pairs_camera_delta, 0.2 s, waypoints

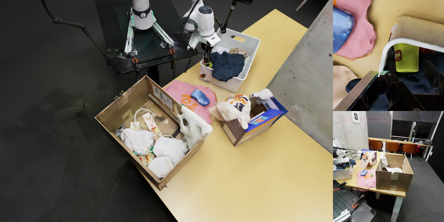R 266 -313 1350, 20 59 78, 27 -80 53, 50. Camera 1221, 0 -46 -89

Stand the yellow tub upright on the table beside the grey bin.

position x=+7 y=+13 z=+15 rotation rx=+0.0 ry=+0.3 rz=-0.1 grip=-1
